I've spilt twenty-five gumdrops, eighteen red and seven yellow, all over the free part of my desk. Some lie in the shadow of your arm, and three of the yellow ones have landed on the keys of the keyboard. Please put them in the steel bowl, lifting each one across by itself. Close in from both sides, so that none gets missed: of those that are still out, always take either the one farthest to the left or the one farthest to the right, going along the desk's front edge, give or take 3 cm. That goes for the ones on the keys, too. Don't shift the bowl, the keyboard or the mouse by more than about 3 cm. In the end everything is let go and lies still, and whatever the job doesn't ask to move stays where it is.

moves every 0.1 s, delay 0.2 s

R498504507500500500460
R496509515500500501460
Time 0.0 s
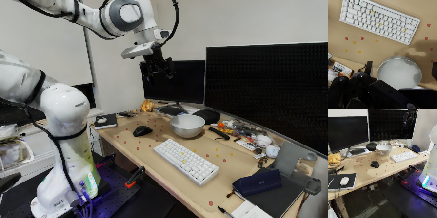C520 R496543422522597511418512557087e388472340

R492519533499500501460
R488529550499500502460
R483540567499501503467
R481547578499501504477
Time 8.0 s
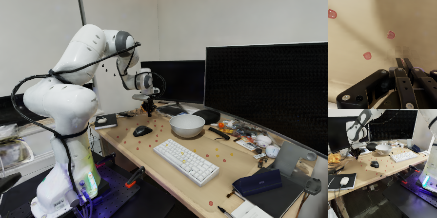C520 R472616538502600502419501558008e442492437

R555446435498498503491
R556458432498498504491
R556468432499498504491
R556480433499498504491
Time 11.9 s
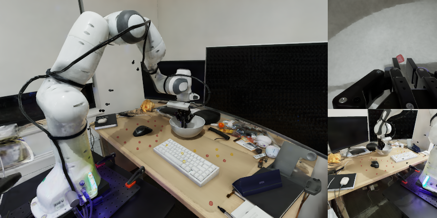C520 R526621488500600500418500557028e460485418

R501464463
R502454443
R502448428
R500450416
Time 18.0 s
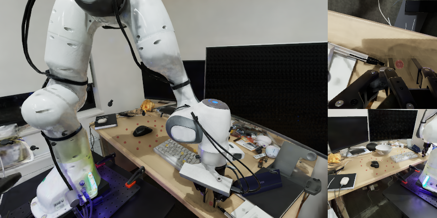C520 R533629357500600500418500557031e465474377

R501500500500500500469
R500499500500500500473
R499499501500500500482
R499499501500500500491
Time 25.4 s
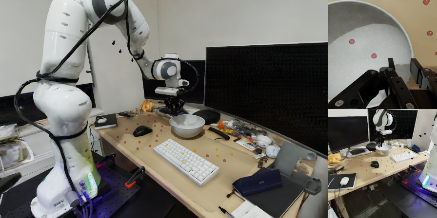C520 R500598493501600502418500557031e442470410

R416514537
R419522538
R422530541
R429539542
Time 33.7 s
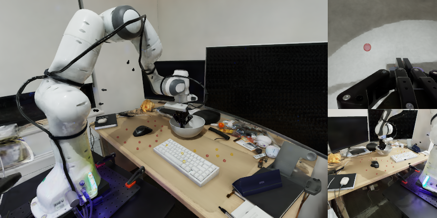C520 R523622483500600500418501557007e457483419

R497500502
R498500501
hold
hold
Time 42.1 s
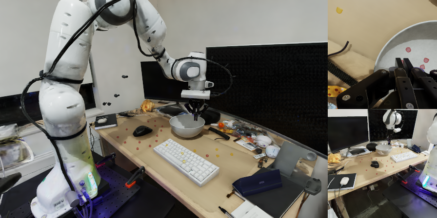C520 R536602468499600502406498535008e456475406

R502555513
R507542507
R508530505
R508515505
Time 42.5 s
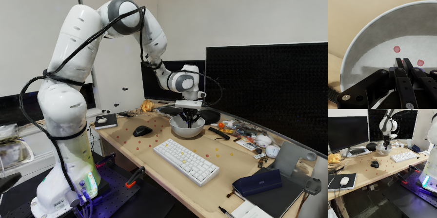C520 R532618473498600502406498535008e460481412

R507505505
R506500504
R505498503
R504499503
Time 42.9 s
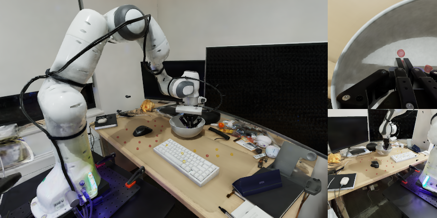C520 R533622473499600502406498535008e462484414

R503500502
hold
hold
hold
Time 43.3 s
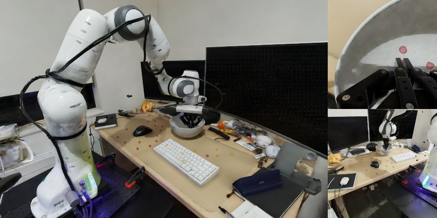C520 R534622474500600501406500535008e462484414

hold
R499499498
R499499498
R499499499
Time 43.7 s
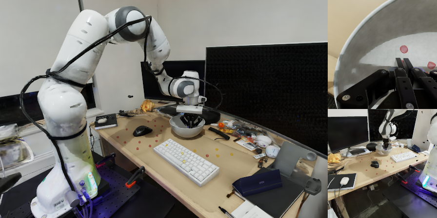C520 R534623474500600501406500535008e463485415

hold
hold
hold
hold
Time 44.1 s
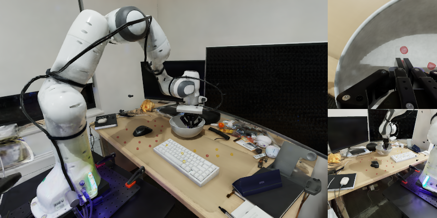C520 R534622474499600500406499535008e463485415

hold
R499499499500500500522
R499499499500500500522
R496491500500500500521
R492484501500500500512
R481467504
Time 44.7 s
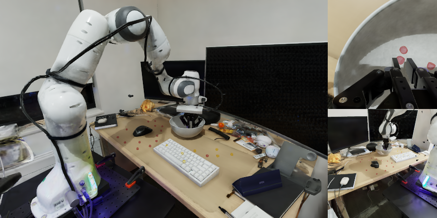C520 R534622474499600500406499535028e462484414

R470452507
R450441510
R433436512
R416443513
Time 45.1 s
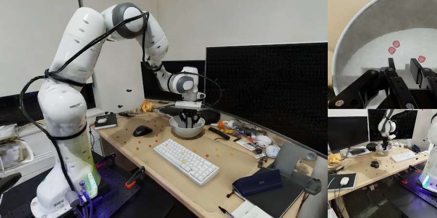C520 R530613478499600501406499535031e457480412

R407452512
R402468511
R401480510
R402494510
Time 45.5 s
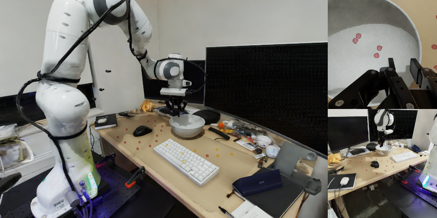C520 R503597486499600500406499534031e443469407

R405502512
R408512514
R411519516
R414527517503501498500
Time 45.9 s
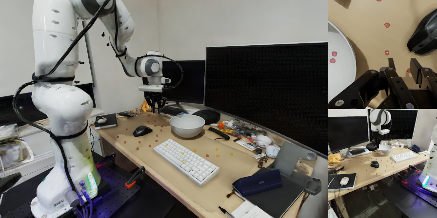C520 R473598492498600498406499534031e434466405

R417533518503501498500
R424538518503501499500
R430542518
R443542517
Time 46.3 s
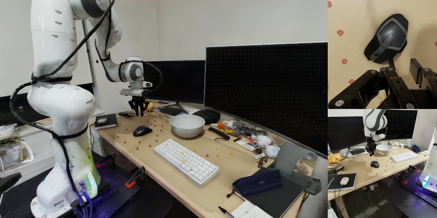C520 R451605496499600498406500534031e430466409

R453540515
R467532512
R477525511
R488515510
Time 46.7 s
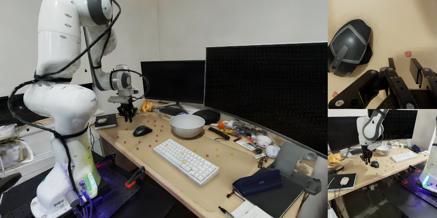C520 R434616499499600498406500534031e429469416

R495508509
R498504508
R499502507
R499502505
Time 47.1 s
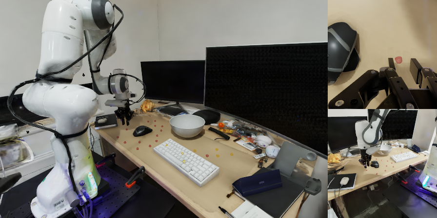C520 R431619501499600499406499534031e428472419

R500502503
R500502501
hold
hold
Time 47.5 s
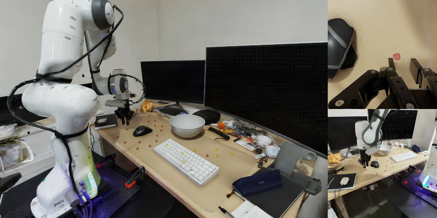C520 R431620502499600501406499535031e428472420

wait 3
R501504501
R501509502
R501516503
R500522503
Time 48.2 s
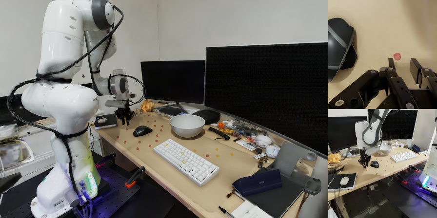C520 R431620502499600501406499535031e428473421

R500523502
R500522501
R500516500
R500511499
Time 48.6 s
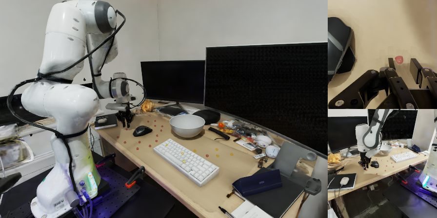C520 R431627502499600500406499535031e429475424

R500505499
hold
hold
hold
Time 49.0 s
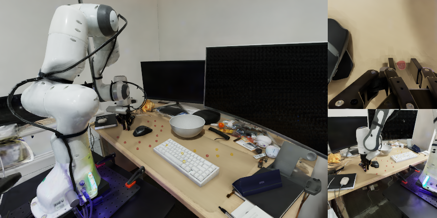C520 R431629502499600500406499535031e430477426

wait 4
R500500500500500499469
R500500500500500499469
R499500500500500500473
R499500500500500500483
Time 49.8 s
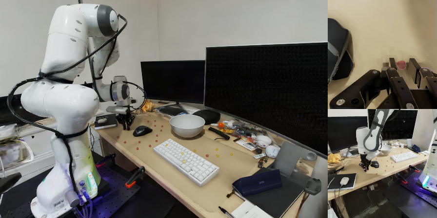C520 R431629502500600500406500535012e430477426

R500499500500500500491
R500499500500500500492
R500500500500500500492
hold
R502492499
R503484499
R515467495
R526453490
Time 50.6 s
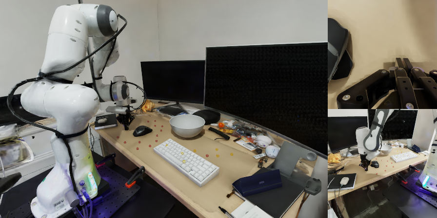C520 R431629502500600501406500535008e429476425

R545441480
R557435472
R567438465498498502492
R570443461498498502492
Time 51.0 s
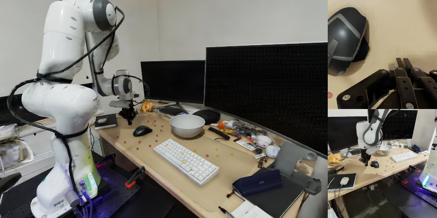C520 R443616503502600502407501536008e430471418

R572452460498498502492
R573460460498498502492
R574470461498498503492
R576476464498497503492
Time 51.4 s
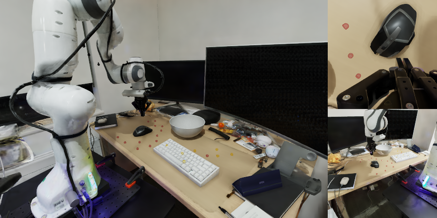C520 R467600494503600502407502537008e432465406

R579487468498497503492
R580496470499497504492
R578515473499498504492
R576532477499498504492
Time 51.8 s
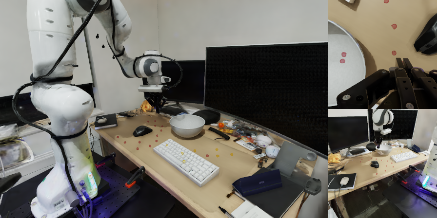C520 R493594484504600501407503536008e436465402

R563551483499498504492
R553564490499497504492
R537566498500497504492
R526563502501497503492
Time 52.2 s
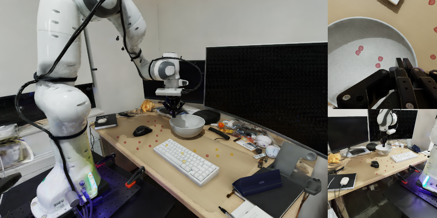C520 R515606475502600499407502536007e446471407

R516549505502498503492
R511537506502498502492
R507521505502498502492
R505510504502498502492
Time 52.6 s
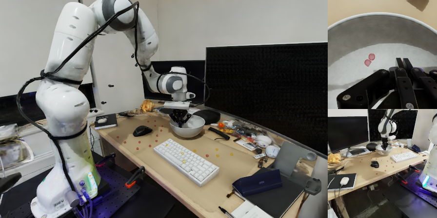C520 R519619474501600498407502536007e454477413

R503504503502499502492
R502502502
R501502501
R501503501
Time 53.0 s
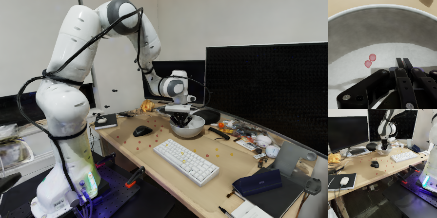C520 R520621475501600499407502536008e456479414

R501503500
R500503501
R499502502
R498501503
